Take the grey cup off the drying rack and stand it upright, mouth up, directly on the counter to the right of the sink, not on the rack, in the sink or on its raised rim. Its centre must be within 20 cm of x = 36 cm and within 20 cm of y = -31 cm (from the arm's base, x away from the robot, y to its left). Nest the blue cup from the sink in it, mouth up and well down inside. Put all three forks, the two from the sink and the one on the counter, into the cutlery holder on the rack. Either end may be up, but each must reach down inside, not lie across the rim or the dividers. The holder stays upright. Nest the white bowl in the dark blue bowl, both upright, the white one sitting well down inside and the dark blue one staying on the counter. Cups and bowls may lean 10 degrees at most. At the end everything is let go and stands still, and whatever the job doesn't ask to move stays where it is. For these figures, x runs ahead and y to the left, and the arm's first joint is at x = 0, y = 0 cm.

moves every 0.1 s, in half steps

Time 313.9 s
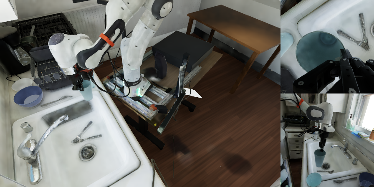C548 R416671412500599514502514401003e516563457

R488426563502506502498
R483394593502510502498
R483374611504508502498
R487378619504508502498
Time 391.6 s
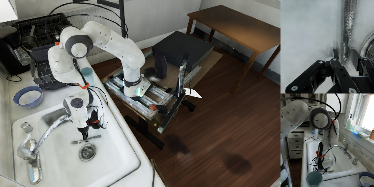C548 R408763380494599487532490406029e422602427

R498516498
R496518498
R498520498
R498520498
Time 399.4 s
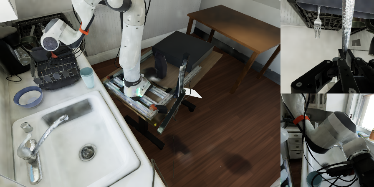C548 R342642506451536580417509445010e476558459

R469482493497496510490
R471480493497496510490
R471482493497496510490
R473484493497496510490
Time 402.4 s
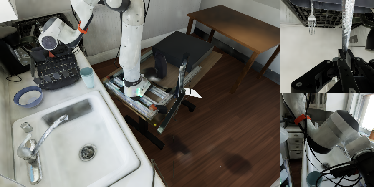C548 R339640506449534579417505444010e474558460

R457504576507508507490
R453506568505508507490
R441514571505508509490
R433516574505510509490
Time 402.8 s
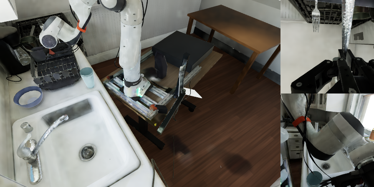C548 R336639514450531581416506446010e471559461

R428518584505510511490
R437516570503510508490
R435516574505510511490
R433516576505510511490
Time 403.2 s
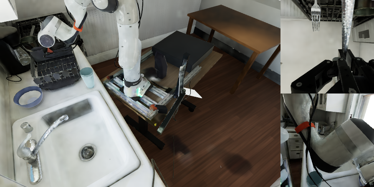C548 R330641525453528583414505450010e461562464

R428514586507510513490
R439514571505510511490
R437516574507510511490
R435518576507510511490
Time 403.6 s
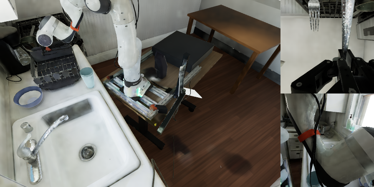C548 R325642534455525585412504452010e454564467

R442514565507508511490
R449514555505508509490
R455512546505506509490
R461510534503506508490
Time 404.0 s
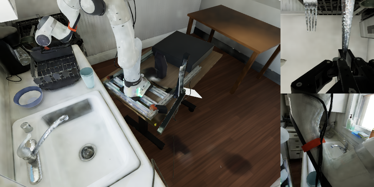C548 R319643542457522587411503455010e448568469

R467508529503504508490
R474538520503504506490
R479568512503504506490
R483582508501504506490
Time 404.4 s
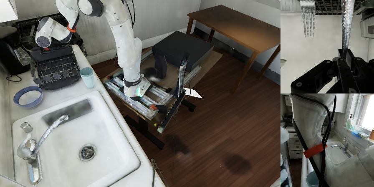C548 R318647544457522588411502455010e444570470

R484596504501504506490
R484600500501504506490
R484590498503502506490
R484590496503502506490
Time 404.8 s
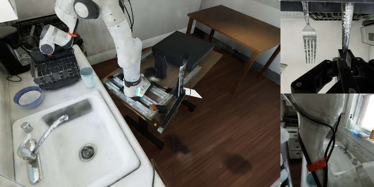C548 R318659545457522588410502456010e439573471

R484590496503502506490
R484578496503502506490
R482566496503502506490
R480540498503502508530
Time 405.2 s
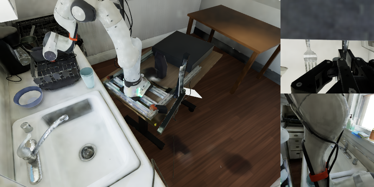C548 R319671544458522588410503456010e434577472

R480522500503502508530
R480510500501502508529
R482506500501502506519
R484508500501502506509
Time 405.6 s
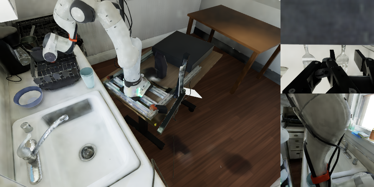C548 R318671544457521588410502456040e432579472

R486510501
R490512501
R494508501
R498504502
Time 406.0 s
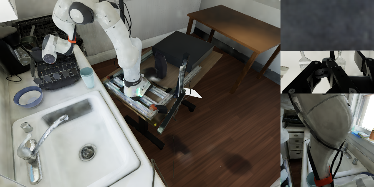C548 R316673544458520588410500457041e431580472

hold
R502496502
R504496500
R516488475
R529482449
R541474428
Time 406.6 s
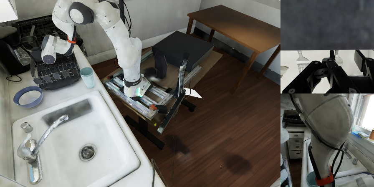C548 R315673541457519588410500456041e431580471

R545444412489500493522
R547416406475502488522
R543384410464502478540
R536366413456500474535
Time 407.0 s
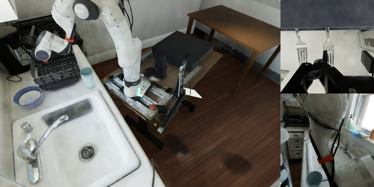C548 R317665530459527587410499457063e437574468

R534398437466498479525
R532442461479496486515
R530490481489496491505
R527522491491498491500
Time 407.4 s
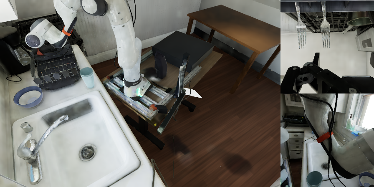C548 R318649523460538583410498457088e448567466

R521526494491498491500
R517518494493498493500
R513508493495498493500
R509500495
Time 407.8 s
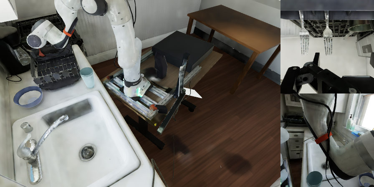C548 R320653523461542582410500457088e449567466

R506494497
R504492498
R504494498
hold
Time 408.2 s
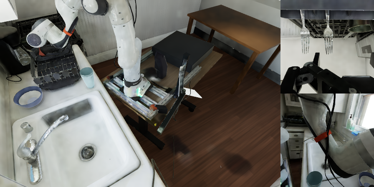C548 R321652523461543581410501456088e450566466

hold
hold
hold
hold
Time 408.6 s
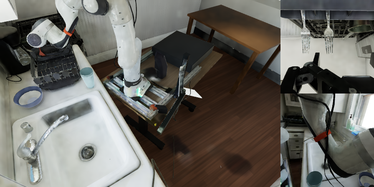C548 R321652522461543581410501456088e450566466

hold
hold
hold
hold
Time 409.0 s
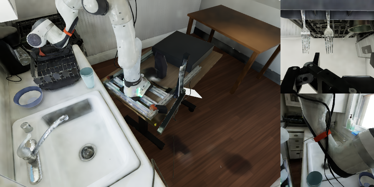C548 R321652522461543581410501456088e450566466

hold
hold
hold
hold
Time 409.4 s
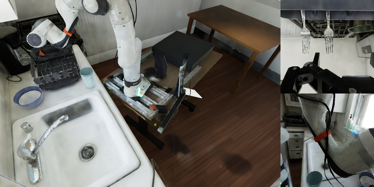C548 R321652522461543581410501456088e450566466

hold
hold
hold
hold
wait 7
done
